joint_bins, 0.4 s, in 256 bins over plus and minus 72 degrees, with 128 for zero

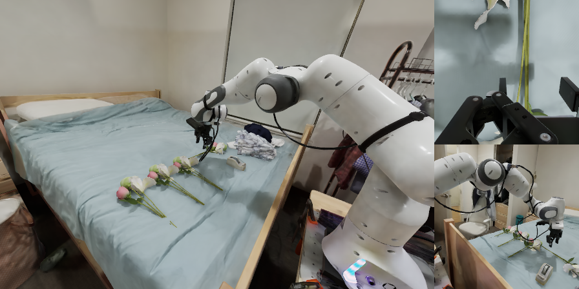R joints -6 59 -17 -69 23 137 72, 768 -245 101, 20 -4 -98, 96 -17 20, 64. Camera 192 477 537, 48 -77 -42, -82 -57 10

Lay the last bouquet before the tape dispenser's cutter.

125 144 129 145 128 128 130 186
